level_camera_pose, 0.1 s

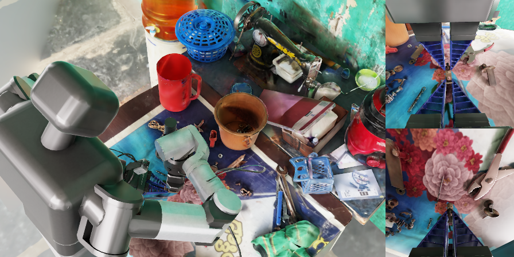R -57 1513 767, 1 100 1, -13 1 -99, 13. L -91 1531 770, 92 38 -14, -15 0 -99, 15. Camera 1540, 0 83 55, 100 0 0
R486878442501600501487501401013 L477883443592538486485500401015

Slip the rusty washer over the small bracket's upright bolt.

R486878442501600501488501401009 L477883443592538486485500401000
